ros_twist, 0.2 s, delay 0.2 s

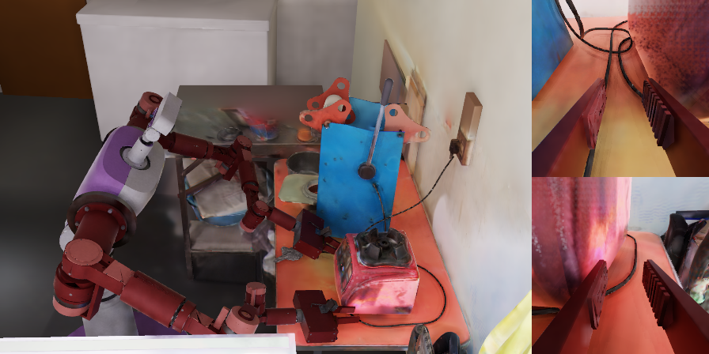R 777 -141 50, 96 23 -18, 24 -97 1, 30. L 756 127 60, 86 -8 -50, -9 -100 0, 30. Base. Camera 566 -1319 1332, -3 82 -56, 100 3 0

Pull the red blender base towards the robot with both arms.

right_twist: {linear: {x: 0.008, y: 0.006, z: -0.003}, angular: {x: 0.01, y: 0.00, z: 0.01}}
right_gripper: {position: 0.030}
left_twist: {linear: {x: 0.021, y: 0.001, z: -0.009}, angular: {x: 0.00, y: 0.00, z: 0.02}}
left_gripper: {position: 0.031}
cmd_vel: {linear: {x: 0.000, y: 0.000}, angular: {z: 0.00}}
